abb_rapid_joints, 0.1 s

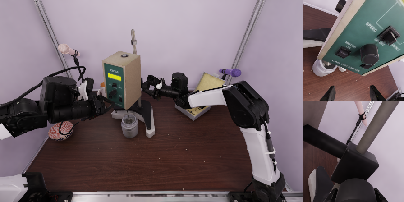R joints 35 125 87 37 -30 -32, 460 25 227, 43 90 -5, 79 -34 51, 47. L joints -48 57 54 -24 -8 -46, 239 162 285, 68 -57 -46, -25 -77 59, 46. Camera -166 -3 641, 77 0 -63, 0 -100 0
T_ROB_R: MoveAbsJ [35.0,125.5,86.6,36.6,-30.0,-31.5], vmax, fine, tool0;
T_ROB_R: g_MoveTo 46.8;
T_ROB_L: MoveAbsJ [-48.4,56.7,53.5,-24.1,-7.6,-45.9], vmax, fine, tool0;
T_ROB_L: g_MoveTo 46.5;

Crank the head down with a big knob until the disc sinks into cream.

T_ROB_R: MoveAbsJ [35.0,126.1,85.8,39.4,-29.8,-48.1], vmax, fine, tool0;
T_ROB_R: g_MoveTo 42.4;
T_ROB_L: g_MoveTo 45.8;
